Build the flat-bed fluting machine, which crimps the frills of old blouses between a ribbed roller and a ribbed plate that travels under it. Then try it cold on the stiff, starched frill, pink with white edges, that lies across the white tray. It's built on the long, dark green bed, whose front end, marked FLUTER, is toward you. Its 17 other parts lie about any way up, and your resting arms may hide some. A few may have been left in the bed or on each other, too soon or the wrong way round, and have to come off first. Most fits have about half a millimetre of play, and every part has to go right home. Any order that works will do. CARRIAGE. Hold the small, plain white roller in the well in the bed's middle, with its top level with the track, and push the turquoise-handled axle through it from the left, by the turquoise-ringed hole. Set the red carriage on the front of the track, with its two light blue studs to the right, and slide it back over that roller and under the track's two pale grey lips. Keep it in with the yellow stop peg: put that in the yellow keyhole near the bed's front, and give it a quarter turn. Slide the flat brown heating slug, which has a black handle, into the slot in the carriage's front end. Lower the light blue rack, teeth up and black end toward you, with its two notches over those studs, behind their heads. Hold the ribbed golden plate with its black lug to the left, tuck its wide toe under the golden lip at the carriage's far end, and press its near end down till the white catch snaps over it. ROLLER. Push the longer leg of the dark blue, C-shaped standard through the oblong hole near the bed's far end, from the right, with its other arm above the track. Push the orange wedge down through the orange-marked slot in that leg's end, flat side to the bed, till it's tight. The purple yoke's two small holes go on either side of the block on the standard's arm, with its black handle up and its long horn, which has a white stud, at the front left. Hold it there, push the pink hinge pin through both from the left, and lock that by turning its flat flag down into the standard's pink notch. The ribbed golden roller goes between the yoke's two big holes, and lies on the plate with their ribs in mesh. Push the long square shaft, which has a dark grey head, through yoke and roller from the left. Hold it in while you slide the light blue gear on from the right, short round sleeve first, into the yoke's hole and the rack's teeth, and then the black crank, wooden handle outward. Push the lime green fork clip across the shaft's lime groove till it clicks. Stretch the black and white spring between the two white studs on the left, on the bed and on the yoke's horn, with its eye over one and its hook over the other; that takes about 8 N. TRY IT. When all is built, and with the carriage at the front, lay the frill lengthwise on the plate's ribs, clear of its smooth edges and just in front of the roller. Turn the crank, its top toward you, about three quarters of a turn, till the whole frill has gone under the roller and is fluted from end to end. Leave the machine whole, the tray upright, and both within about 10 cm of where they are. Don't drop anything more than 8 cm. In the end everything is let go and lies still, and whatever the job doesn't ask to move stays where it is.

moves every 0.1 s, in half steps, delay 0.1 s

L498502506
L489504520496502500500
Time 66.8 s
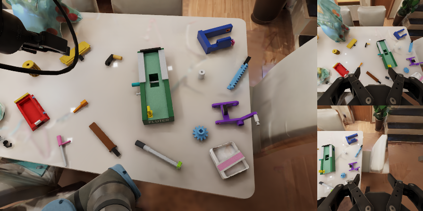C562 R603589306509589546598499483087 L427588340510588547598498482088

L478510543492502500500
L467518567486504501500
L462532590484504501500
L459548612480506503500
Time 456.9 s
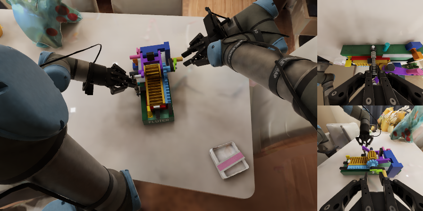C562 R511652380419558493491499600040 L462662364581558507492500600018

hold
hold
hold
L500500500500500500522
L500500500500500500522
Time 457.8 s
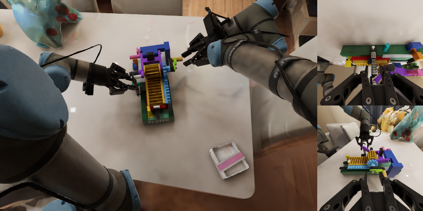C562 R511652380419558493491499600040 L462663364581558507492500600040

L474480499
L472480499502500500512
L472480499502500500512
L472480499500500500512
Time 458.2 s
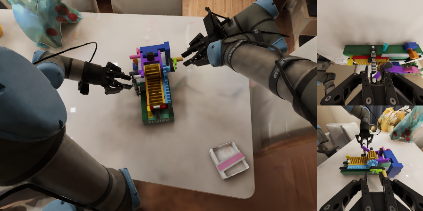C562 R511652380419558493491499600040 L459660363581558507492500600040

L482486499
L492492500
hold
hold
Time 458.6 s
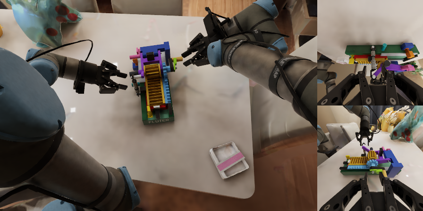C562 R511652380419558493491500600040 L455658363581558507492500600052

R498500490500498496500
R498498464500496490500
R499500422503492482500
R503502380505488474500
R515506345508484466500
R530514317508482460500
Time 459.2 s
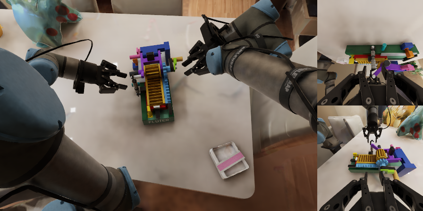C562 R511652365427568490486499599040 L455658363581558507492500600052

R553524298510480456500
R575538289512478452500
R595548292514474453500
R611558305514474455500
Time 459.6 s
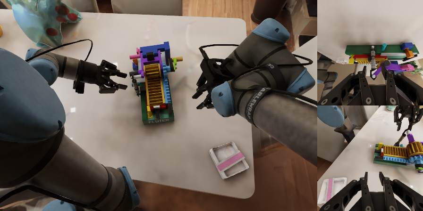C562 R521657329450586488473498596040 L455658363581558507492500600052

R618564323514474459500
R617564351514478463500
R605558381513480469500
R584548414511486474500
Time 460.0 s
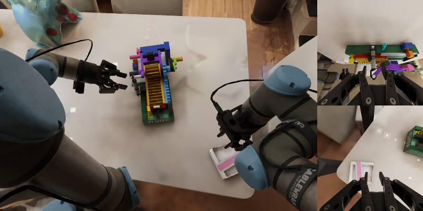C562 R539667301473596489460499592040 L455658363581558507492500600052

R552532450507490484500
R523514479502496492500
R506504494
hold
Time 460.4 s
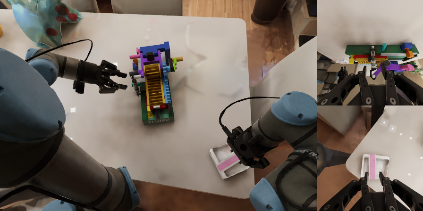C562 R551673289485599493453500588040 L455658363581558507492500600052

hold
hold
R500512500
R498524498
R496528498
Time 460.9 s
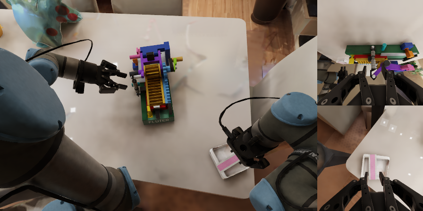C562 R551674289485599493453500589040 L455658363581558507492500600052

R496528496
R496528498
R498522498
R498520498
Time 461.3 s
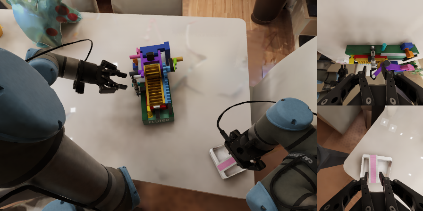C562 R550679289485599493453500589040 L455658363581558507492500600052

R498518498
R496522498
R498512500
R500506500
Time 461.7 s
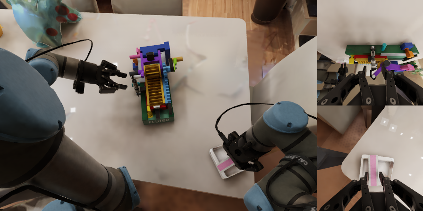C562 R549682289485599493453500589040 L455658363581558507492500600052

R500502500500500500460
R500502500500500500460
R500502498500500500462
R500500498500500500469
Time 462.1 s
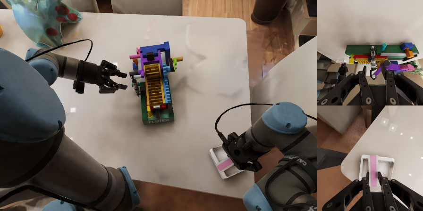C562 R549683289485599493453499589031 L455658363581558507492500600052

R500500498500500500469
R500500500500500500469
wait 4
R500488500
R500476500
R500464502
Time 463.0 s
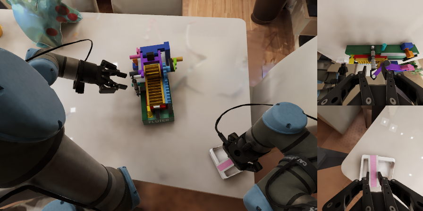C562 R550683288485599492453500589031 L455658363581558507492500600052

R500464502
R500464502
R500468502
R498478502
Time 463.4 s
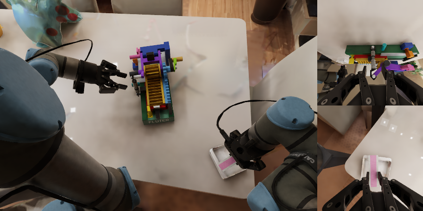C562 R550677288485599492454500589031 L455658363581558507492500600052

R500490502
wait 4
R498498502
R496498506500504500490
R491494512500510500490
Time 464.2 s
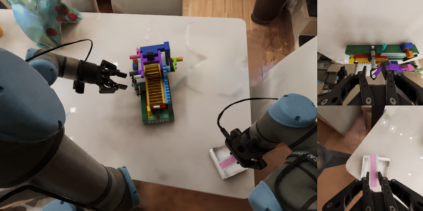C562 R549674289485599493454500589031 L455658363581558507492500600052

R485492519498516498490
R479488527500520496490
R474488535498526496490
R472486539500530496490
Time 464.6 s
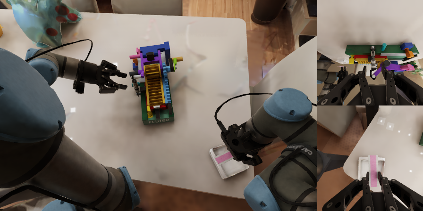C562 R547672292486599494463500593031 L455658363581558507492500600052

R466484547500534496490
R462482548500538494490
R456480554500542494490
R453482556500544496490
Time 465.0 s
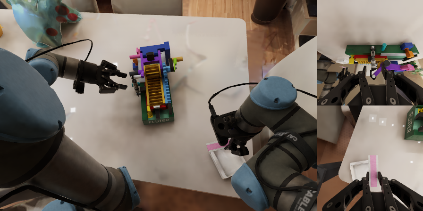C562 R541669301488599497484501599031 L455658363581558507492500600052

R449482560500546496490
R447482562500550496490
R441482563500552496490
R439484563502554496490
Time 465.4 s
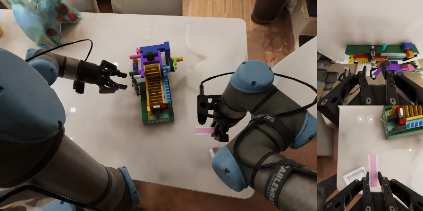C562 R531665312490599500513501599031 L455658363581558507492500600052

R437486563502554496490
R435488563502554496490
R433490563502554498490
R431492561502554500490
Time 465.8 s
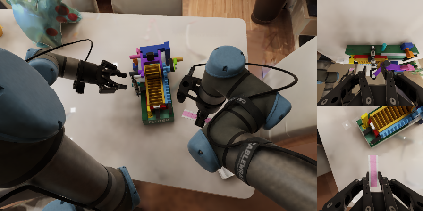C562 R520663323493600505546499589031 L455658363581558507492500600052

R429492559504556500490
R429496557504554500490
R430496553504554500490
R432500551504550502490
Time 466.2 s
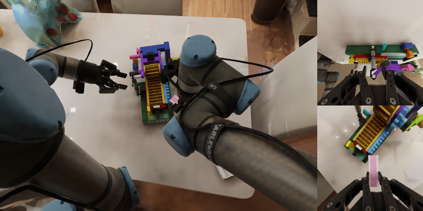C562 R508661334495599509573497568031 L455658363581558507492500600052

R432500547504550502490
R436502545504546502490
R438502539504544502490
R442504535504542502490
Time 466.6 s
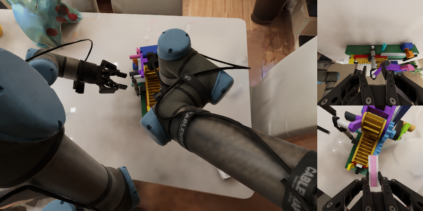C562 R496661342497599513590497543031 L455658363581558507492500600052

R447506532502538502490
R453506528502534504490
R459506524502528504490
R465506518504524502490
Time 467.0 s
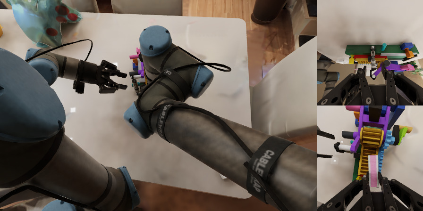C562 R487661348498599515597498524031 L455658363581558507492500600052

R469504517502520502490
R477504511502516500490
R486504505500510500490
R494504502
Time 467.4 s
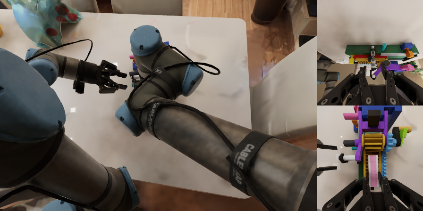C562 R482662351499599517599499510031 L455658363581558507492500600052

hold
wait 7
R500506502
R500510502
R500512504
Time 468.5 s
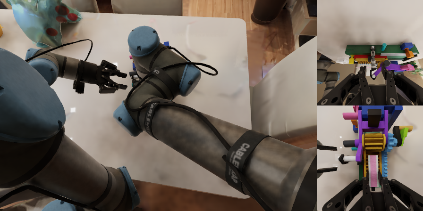C562 R481662351500599517600499508031 L455658363581558507492500600052

R502512504
R502512504
R502512504
R500510502
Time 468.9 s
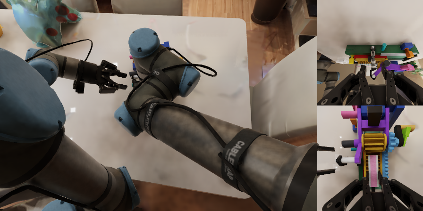C562 R481664352500599517600499508031 L455658363581558507492500600052

R502510504
R500508504
R502508504
R500506504
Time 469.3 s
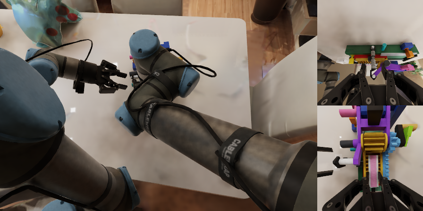C562 R481666353500599517600499508031 L455658363581558507492500600052

R500504504
R500506504
R500502502
R500502504
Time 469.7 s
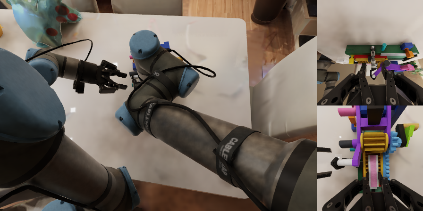C562 R481667353500599517600499508031 L455658363581558507492500600052

R500500504
R500502506
R500502506
R500502508
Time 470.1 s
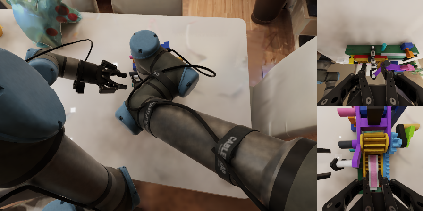C562 R481667353500599517600499508031 L455658363581558507492500600052

R500500508
R500500506
R500500504
hold
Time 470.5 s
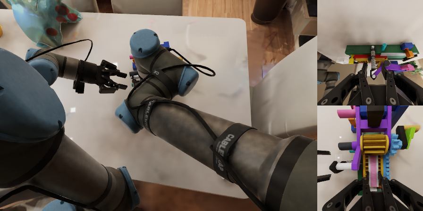C562 R481668355500599517600499508031 L455658363581558507492500600052

hold
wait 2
R500500500500500500514
R500500500500500500513
R500500500500500500513
